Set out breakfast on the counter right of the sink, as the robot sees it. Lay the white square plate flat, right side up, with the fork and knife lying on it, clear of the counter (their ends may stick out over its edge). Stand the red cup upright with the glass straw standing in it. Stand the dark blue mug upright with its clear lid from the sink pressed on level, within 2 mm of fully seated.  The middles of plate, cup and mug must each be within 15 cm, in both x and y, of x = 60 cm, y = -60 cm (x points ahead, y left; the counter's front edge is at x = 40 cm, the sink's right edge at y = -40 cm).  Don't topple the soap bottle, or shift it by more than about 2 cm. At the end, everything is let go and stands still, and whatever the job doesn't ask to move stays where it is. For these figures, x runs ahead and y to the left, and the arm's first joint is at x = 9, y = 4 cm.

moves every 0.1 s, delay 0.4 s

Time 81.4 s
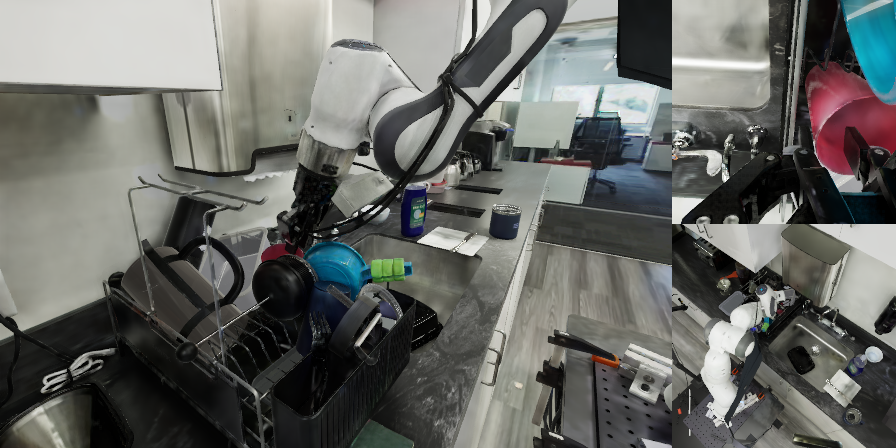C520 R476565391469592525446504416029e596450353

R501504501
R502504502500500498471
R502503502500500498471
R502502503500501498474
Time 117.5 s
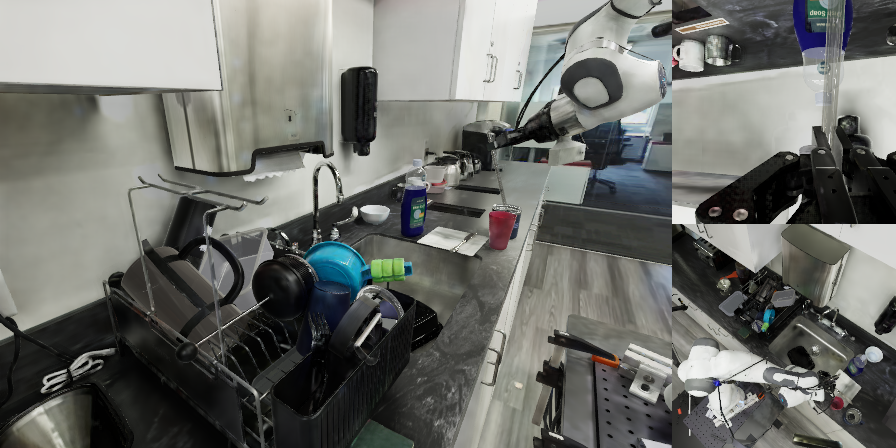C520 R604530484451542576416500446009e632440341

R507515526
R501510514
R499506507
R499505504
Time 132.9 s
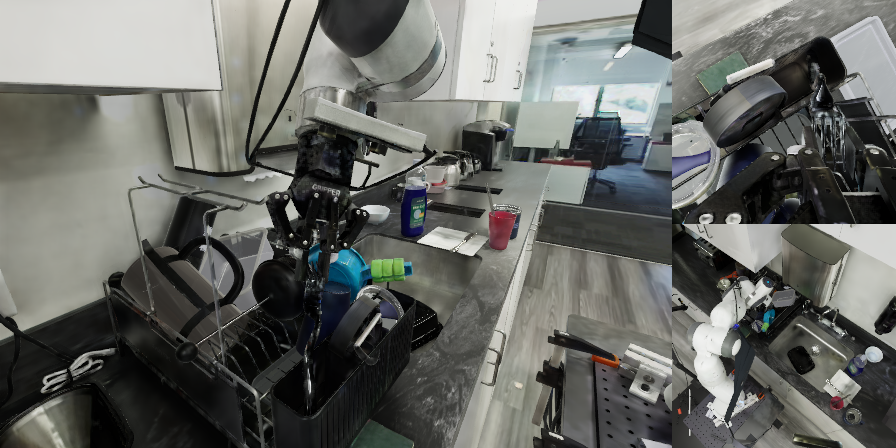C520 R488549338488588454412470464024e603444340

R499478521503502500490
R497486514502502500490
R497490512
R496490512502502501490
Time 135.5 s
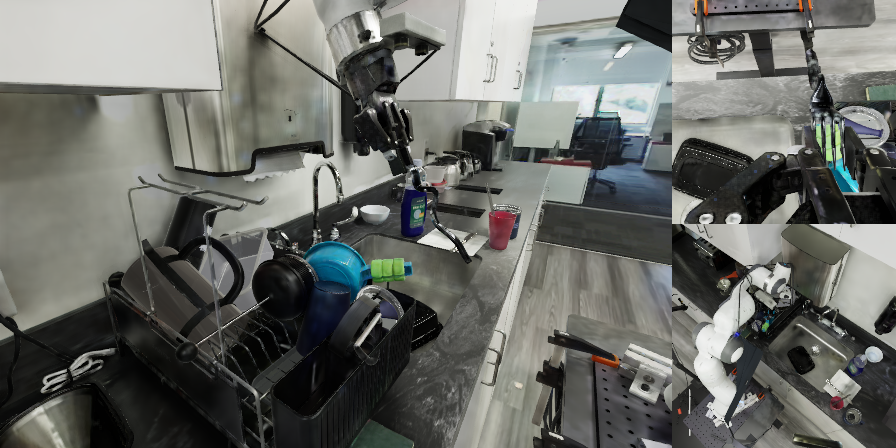C520 R524526378537590475442501418024e605444345

R519535554500465485490
R519538554500464485490
R519541554500463486490
R519542554500463486490
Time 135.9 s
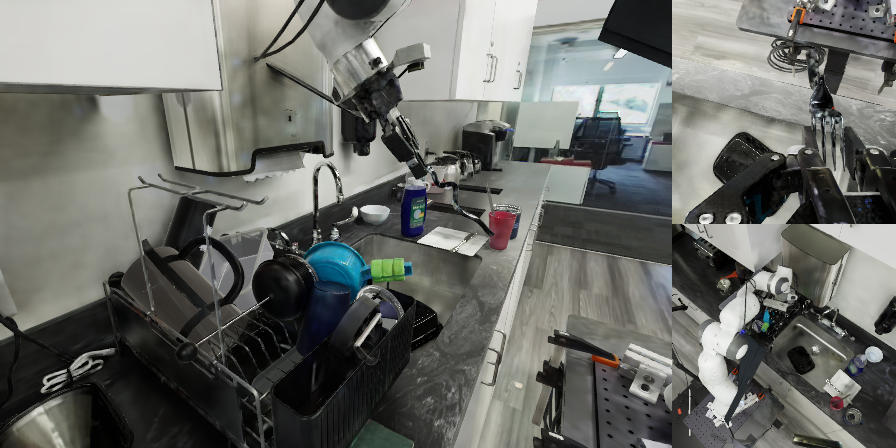C520 R535530395556583495473512405024e600447348

R520542554500463486490
R521542554500463486490
R522542554499463486490
R523543554498463486490
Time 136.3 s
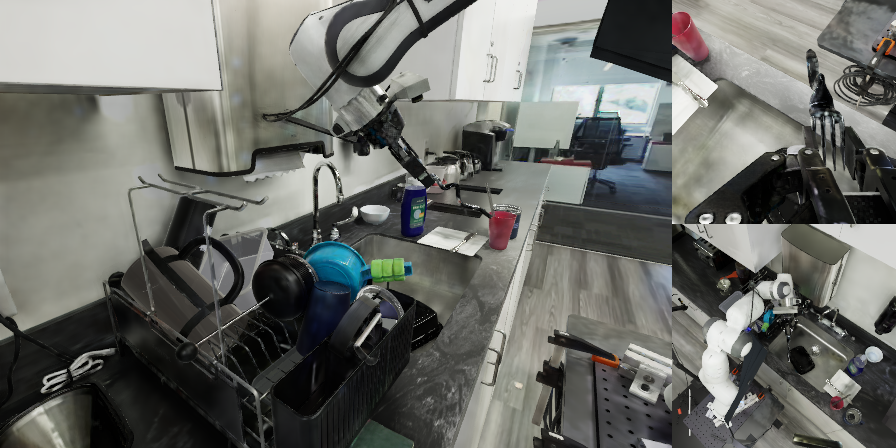C520 R543538413568571518507518402024e596449351

R525545555498464486490
R526547556498465486490
R527550555497469487490
R527552553496472488490
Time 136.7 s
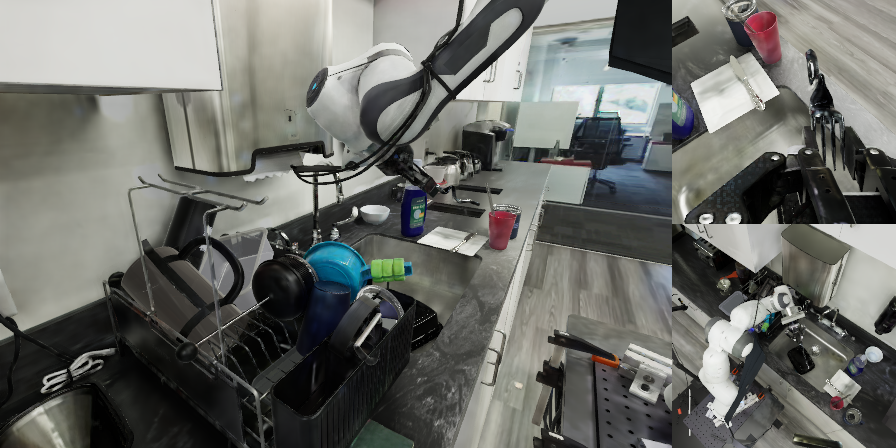C520 R550548432568558545542519411024e596450353

R526554552495476490490
R525556552495479491490
R525557551495482493490
R524559551496485495490
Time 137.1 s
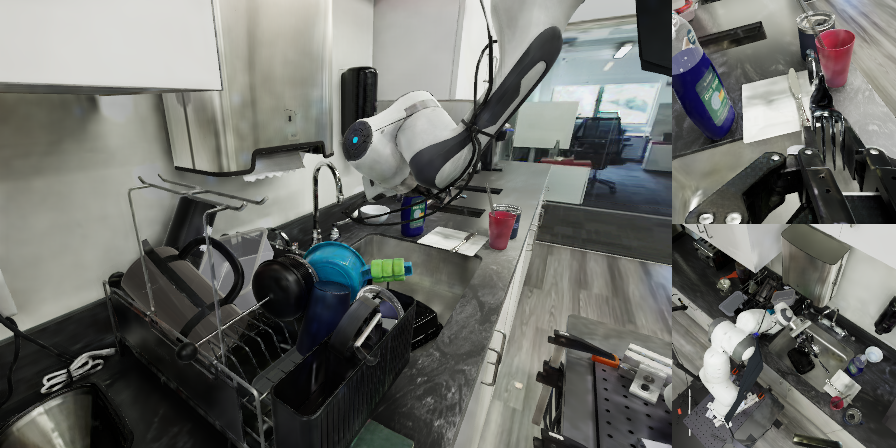C520 R559557452559546567569515429024e597451357

R523561550496487496490
R521561552496489497490
R520562554496489497490
R520563556496490498490
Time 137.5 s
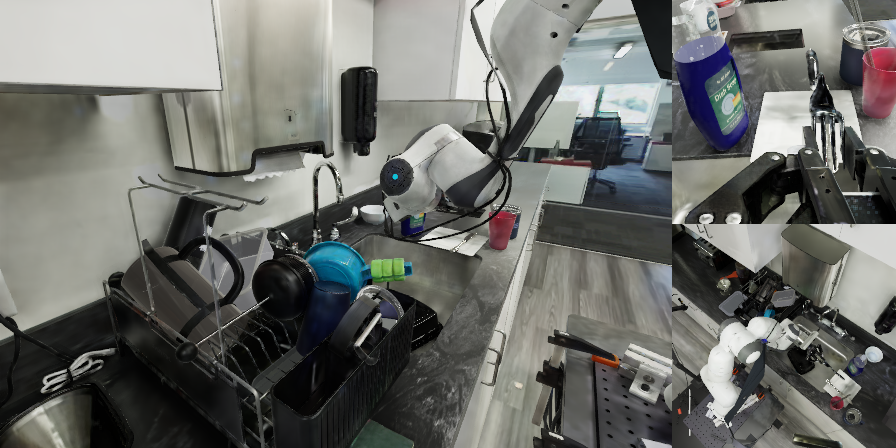C520 R569569470549539578583507444024e596455365

R515565550496491498490
R511566543495492499490
R501563529495494500490
R494559517495496501490
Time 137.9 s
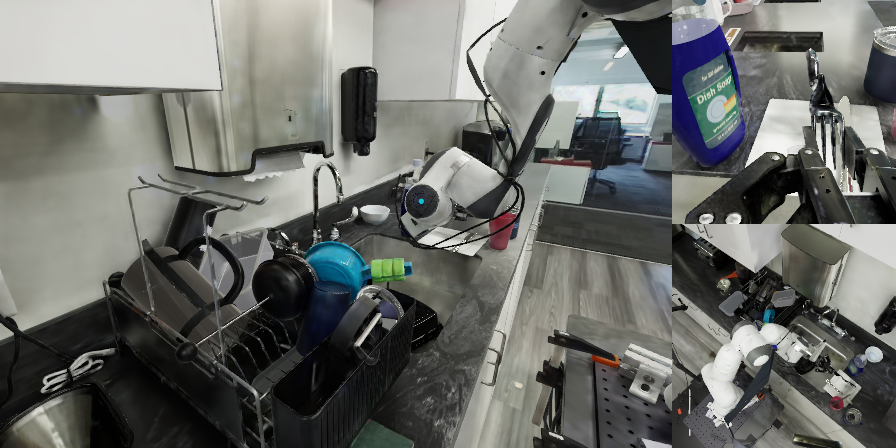C520 R579581487543536583588503453024e594463375

R490551507495497501490
R488545501495497502490
R490534498495497502490
R491526496495498502490
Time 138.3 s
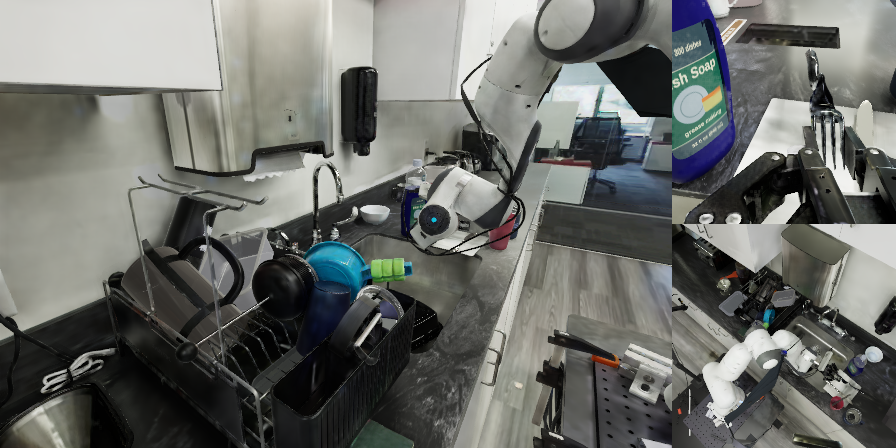C520 R586593500539534585591501458024e592474386

R493521494495498502490
R493519493495498502490
R494519492494498502518
R494519492494498501518
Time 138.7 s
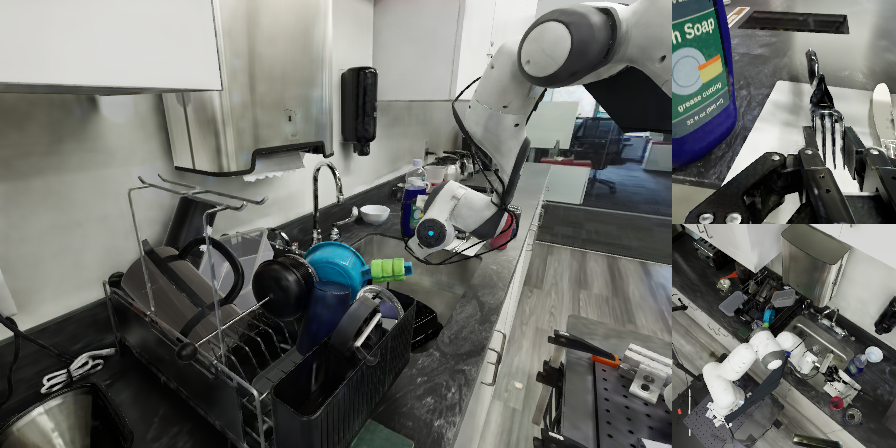C520 R585601503539534586591501459024e590481389

R496516493495499501518
R497512495497499500511
R498507498
R499503499
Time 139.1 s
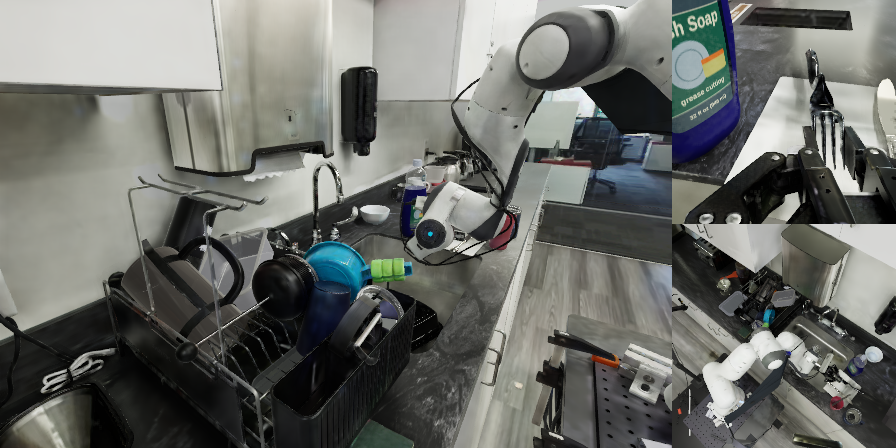C520 R584603502538535586591501459027e590481390

hold
hold
hold
hold
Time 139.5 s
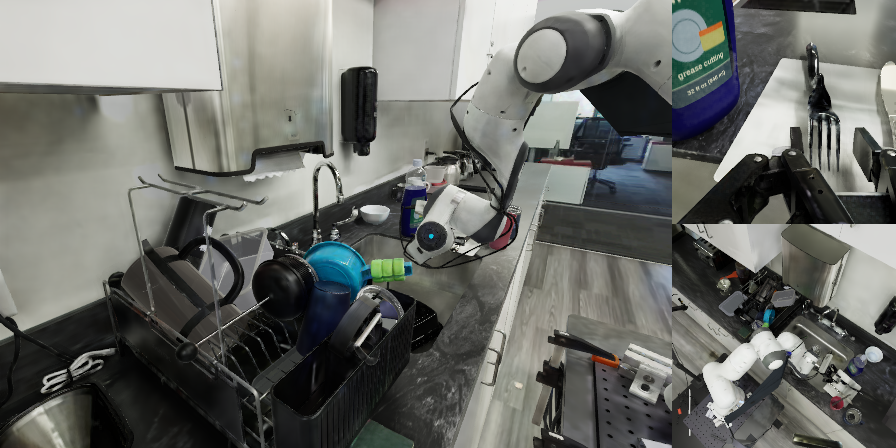C520 R583606501537538585592500460042e589482390

hold
R497486496
R494474492
R491459485
R490448477
R489441464
R489438455
R491444452
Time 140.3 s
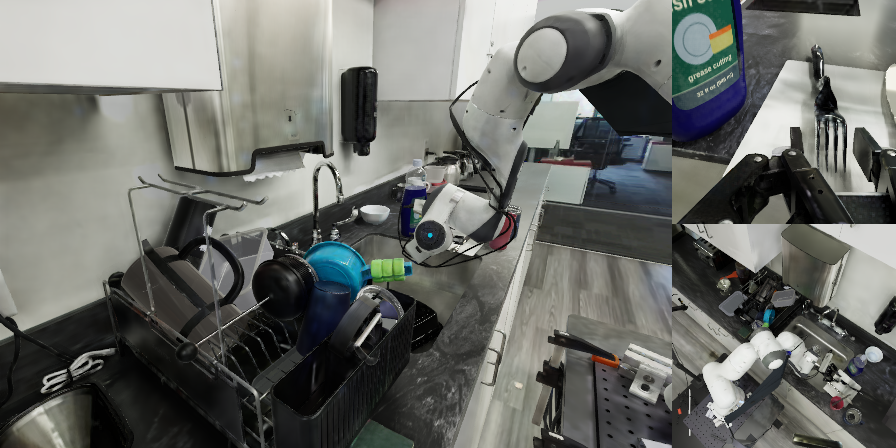C520 R581604501536538585592501461042e589481389

R495450453
R503465464500503498500
R509478475500503498500
R513488484500503498500
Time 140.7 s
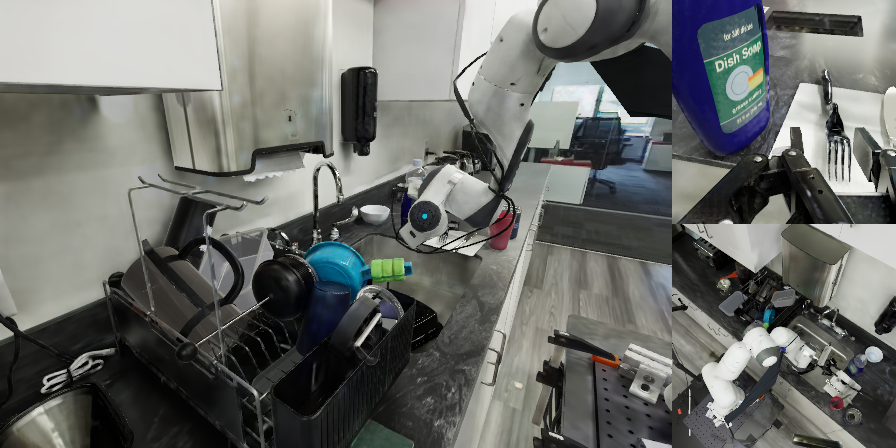C520 R575590496535538586593501462042e591472382

R514493489500503498500
R513494491500503498500
R512493492500503498500
R509493493
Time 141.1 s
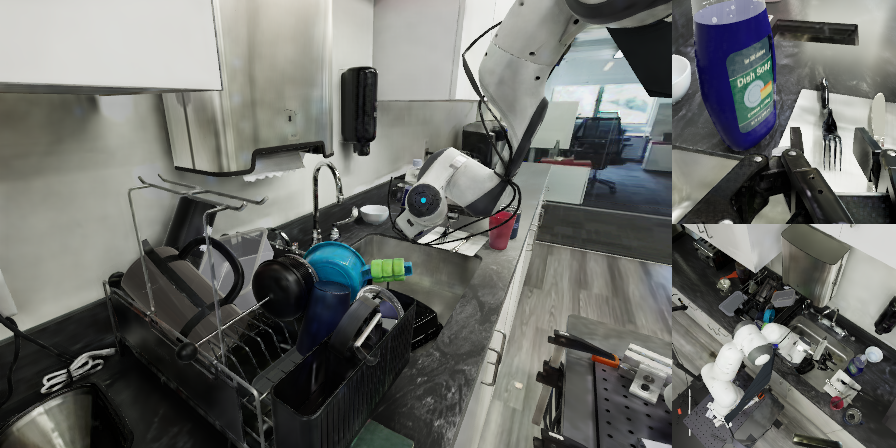C520 R571581488534539586593502463042e593463375

R505494495
R502496497
R500498499
R500501500
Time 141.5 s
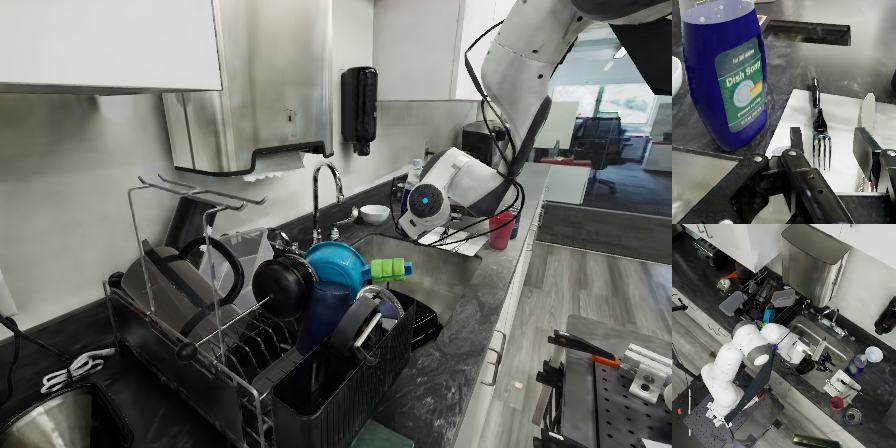C520 R573581487536539585592500461042e593462374

R500502501
R500502501
R499502501
R499502501
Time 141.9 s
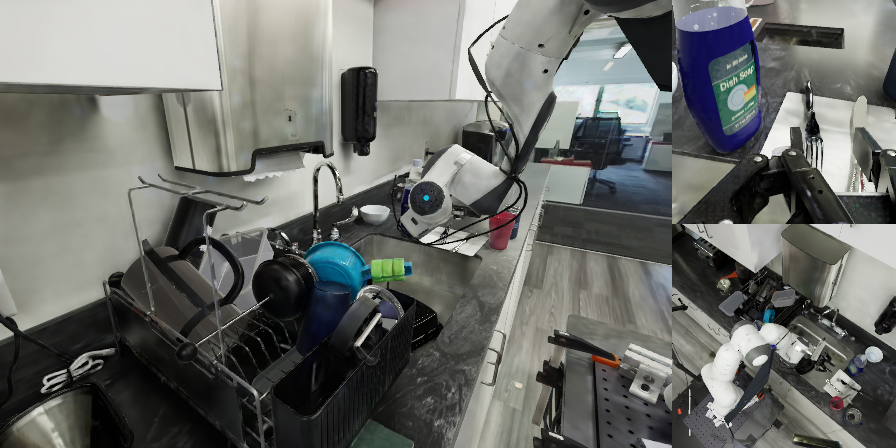C520 R574579486537538585592500460042e595461373

R499502501
R499502501
R499502501
R499502501
R499502501
R499502502
R499502502
R499501502
R499501502
R499500502
R499500502
R499500502
hold
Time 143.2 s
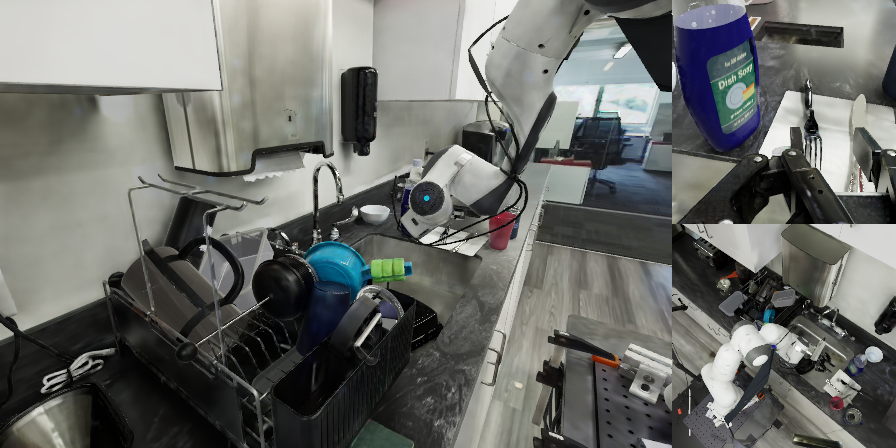C520 R575580485537539585592500460042e595461374

hold
hold
hold
hold
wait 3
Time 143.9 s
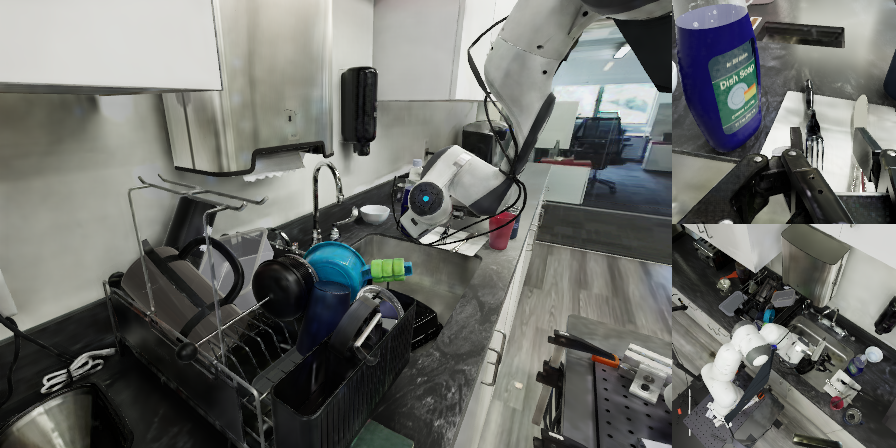C520 R574580486537539585592500460042e594461374

hold
hold
hold
hold
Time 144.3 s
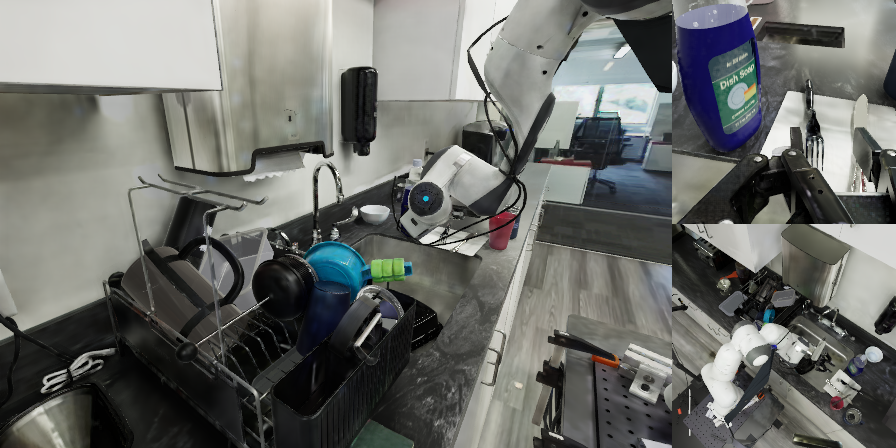C520 R574580486537539585592500460042e594461374

hold
hold
hold
hold
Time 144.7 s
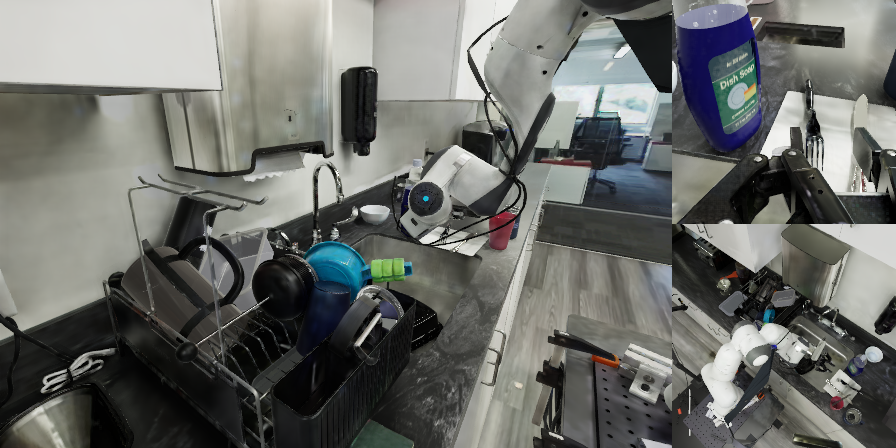C520 R574580486537539585592500460042e594461374

done
